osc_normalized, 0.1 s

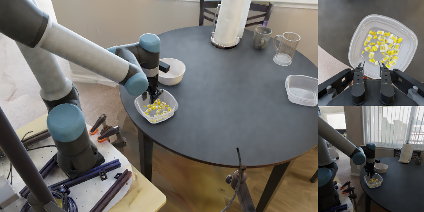R 363 0 92, -1 6 -100, 17 -98 -6, 31. Camera -208 -646 916, 49 50 -71, 71 -70 0

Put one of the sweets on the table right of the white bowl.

[0.000, 0.000, 0.000, 0.004, -0.001, -0.001, 0.27]
